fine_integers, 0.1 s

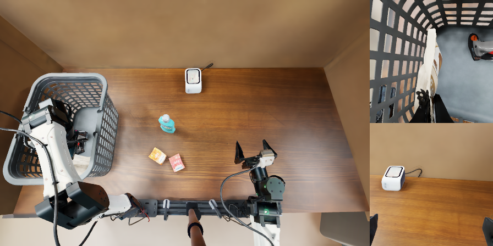R 248 -239 183, 99 10 -5, 10 -99 0, 104. L 194 469 227, -28 40 -88, 96 14 -24, 7. Camera 68 27 885, 36 1 -93, 0 -100 0
24848,-23888,18333,-22258,-1144,-21138,10398,19391,46885,22685,-17884,-19490,-1464,655

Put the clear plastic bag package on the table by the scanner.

24848,-23888,18348,-22245,-1145,-21155,10396,20722,46975,26037,-17858,-19940,-3031,396
